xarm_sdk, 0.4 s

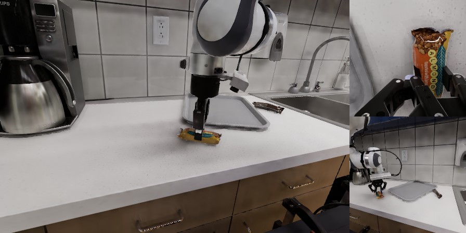R 439 190 20, 1 0 -100, -82 57 -1, 33. Camera 17 418 251, 88 -31 -36, -32 -95 4
arm.set_servo_cartesian([438.7, 190.4, 20.4, -179.6, 0.4, -124.5])
arm.set_gripper_position(322)

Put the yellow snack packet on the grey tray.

arm.set_servo_cartesian([460.8, 149.5, 71.5, -179.8, 0.2, -124.3])
arm.set_gripper_position(0)
